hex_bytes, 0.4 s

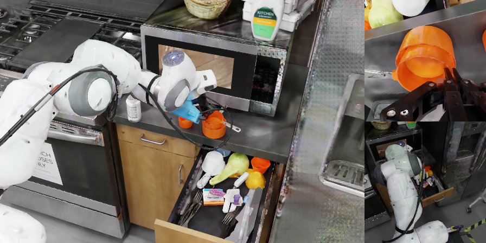R 86 912 1116, 33 89 31, -79 7 61, 5. Camera 981, 0 65 76, 100 0 0

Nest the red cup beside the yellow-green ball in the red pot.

800800802800800800FFF
